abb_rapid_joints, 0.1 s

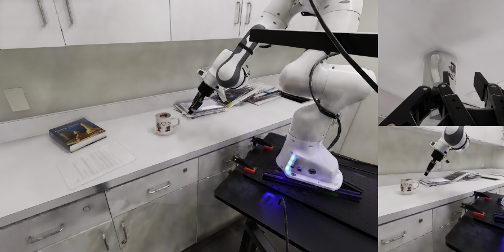R joints -77 27 64 -152 -18 185 -38, 528 5 153, 45 29 -85, -57 82 -2, 39. Camera -49 747 555, 55 -69 -47, -78 -62 0
MoveAbsJ [-76.5,26.7,63.8,-151.6,-17.7,185.2,-38.2], vmax, fine, tool0;
g_MoveTo 39.4;

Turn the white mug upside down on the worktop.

MoveAbsJ [-82.4,46.0,61.6,-145.3,-25.6,185.7,-50.1], vmax, fine, tool0;
g_MoveTo 39.3;
